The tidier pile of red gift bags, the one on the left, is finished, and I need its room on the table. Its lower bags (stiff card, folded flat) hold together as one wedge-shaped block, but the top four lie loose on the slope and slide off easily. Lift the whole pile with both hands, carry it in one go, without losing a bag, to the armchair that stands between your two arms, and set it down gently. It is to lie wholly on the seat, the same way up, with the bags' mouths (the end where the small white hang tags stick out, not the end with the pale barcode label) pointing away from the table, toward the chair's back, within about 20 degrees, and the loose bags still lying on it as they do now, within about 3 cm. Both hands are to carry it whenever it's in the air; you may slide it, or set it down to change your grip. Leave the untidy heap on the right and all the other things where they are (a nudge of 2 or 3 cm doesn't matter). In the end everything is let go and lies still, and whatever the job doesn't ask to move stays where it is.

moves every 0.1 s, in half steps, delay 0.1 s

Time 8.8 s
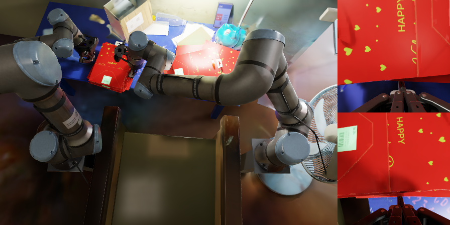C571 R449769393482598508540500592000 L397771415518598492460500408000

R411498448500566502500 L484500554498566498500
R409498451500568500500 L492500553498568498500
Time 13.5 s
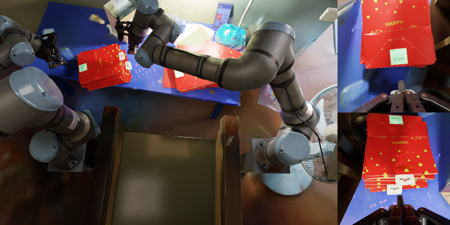C571 R447748412463593493481499598000 L371749396531595506519500402000

R502500504
hold
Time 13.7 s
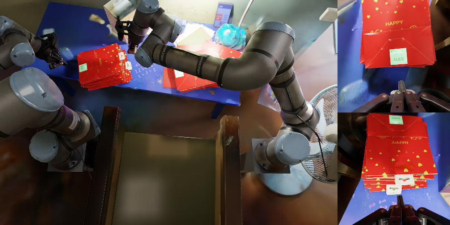C571 R448748412463593493481499598000 L371749396530595506520500402000

hold
hold
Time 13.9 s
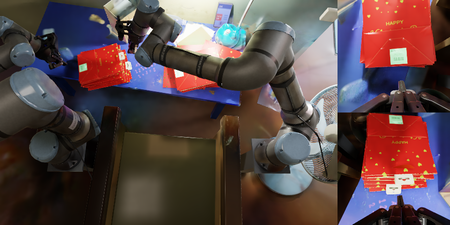C571 R448748412463593493481500598000 L371748396530595506520500402000

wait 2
R500518500 L502516502
R500534500 L502534502
R500562502500498498500 L502566500
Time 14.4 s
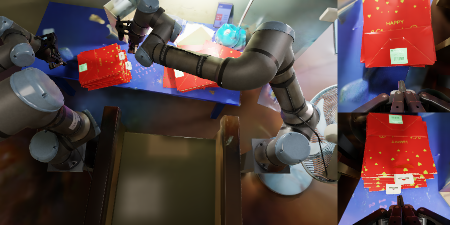C571 R448749412463593493481500598000 L371749396530595507521500402000

R502586502 L504592500
R502600502 L504606500
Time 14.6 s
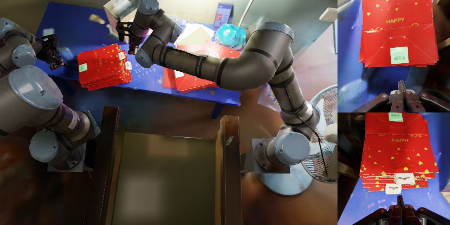C571 R448753412463593493481500598000 L371753396530595507521500402000

R502606502500496498500 L504614500500498500500
R490592499 L512598501
